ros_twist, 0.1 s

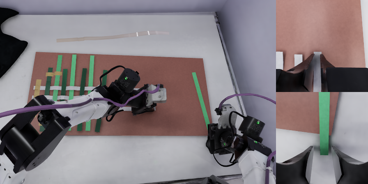R 174 -370 18, 45 7 -89, 11 -99 -2, 35. L 305 -155 30, -1 -86 -51, -100 1 1, 14. Camera 18 -1 847, 39 -12 -91, -4 -99 11

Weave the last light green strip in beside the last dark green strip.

right_twist: {linear: {x: 0.000, y: 0.000, z: 0.000}, angular: {x: 0.00, y: 0.00, z: 0.00}}
right_gripper: {position: 0.033}
left_twist: {linear: {x: -0.008, y: 0.008, z: 0.051}, angular: {x: -0.54, y: -0.01, z: -0.04}}
left_gripper: {position: 0.006}
